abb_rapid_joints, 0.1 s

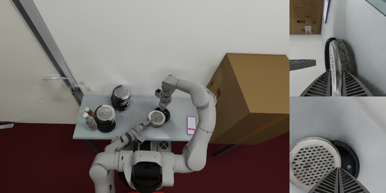R joints 45 -17 -143 -91 127 -58 6, 480 -131 83, 1 0 -100, 73 -69 1, 0. L joints 124 -2 -3 -136 83 -48 -28, 379 -35 40, 66 -68 -33, -23 23 -94, 22. Camera -152 25 1295, 53 0 -85, 4 -100 3
T_ROB_R: MoveAbsJ [44.8,-16.7,-143.4,-91.3,127.5,-57.7,5.6], vmax, fine, tool0;
T_ROB_R: g_MoveTo 0.0;
T_ROB_L: MoveAbsJ [124.4,-1.5,-2.7,-135.6,82.6,-48.4,-28.0], vmax, fine, tool0;
T_ROB_L: g_MoveTo 22.3;

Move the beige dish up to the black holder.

T_ROB_L: MoveAbsJ [122.5,-2.4,-1.2,-138.6,79.3,-47.8,-39.1], vmax, fine, tool0;
T_ROB_L: g_MoveTo 23.6;
